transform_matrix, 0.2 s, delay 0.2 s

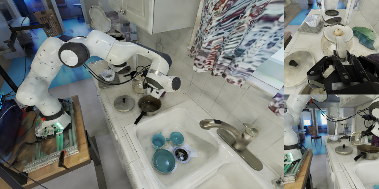R 634 -60 117, -8 82 -57, 100 9 0, 29. Camera 276 -752 739, 31 66 -68, 91 -42 0
matrix: -0.049 0.996 -0.077 0.634 0.570 0.091 0.817 -0.060 0.820 -0.004 -0.572 0.117; gripper: 0.029

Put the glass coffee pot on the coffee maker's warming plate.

matrix: -0.038 0.997 -0.061 0.624 0.570 0.072 0.819 -0.042 0.821 -0.004 -0.571 0.147; gripper: 0.000
